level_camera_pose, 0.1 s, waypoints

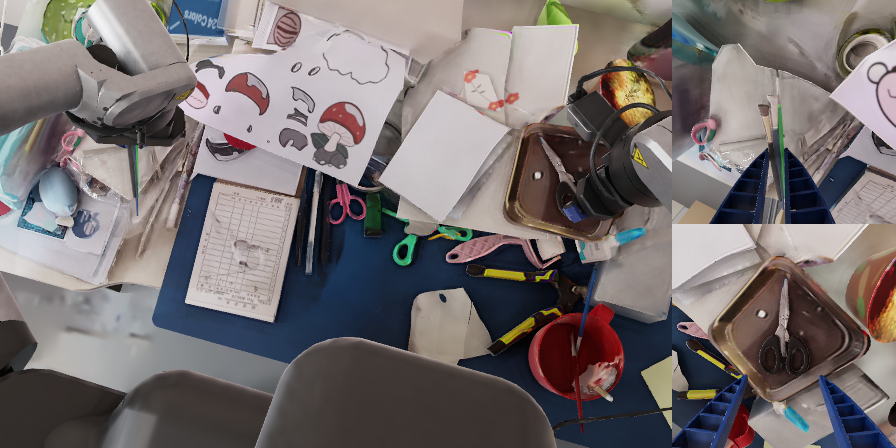R 329 1026 222, -4 100 7, 85 0 53, 73. L -273 1086 303, -26 96 -8, 96 27 7, 14. Camera 1152, 0 98 18, 100 0 0
R582757306496600507585500553073 L432771326474596492596527507014

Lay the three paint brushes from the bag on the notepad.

R582742307494599514588498547073 L448772311487599496597512480011
